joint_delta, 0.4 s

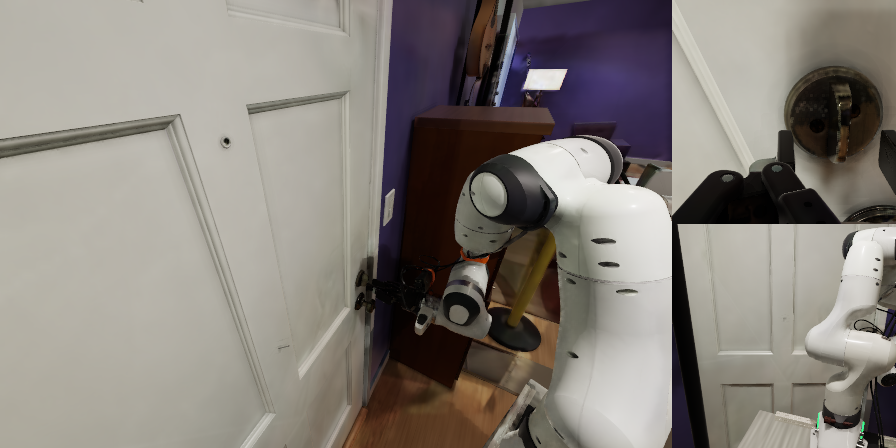R joints -7 22 -15 -155 139 89 29, 529 -42 -71, 94 33 0, 31 -88 -37, 49. Camera 95 442 549, 68 -53 -51, -63 -77 -4

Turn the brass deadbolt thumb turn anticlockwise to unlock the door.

R504509524534535528530499
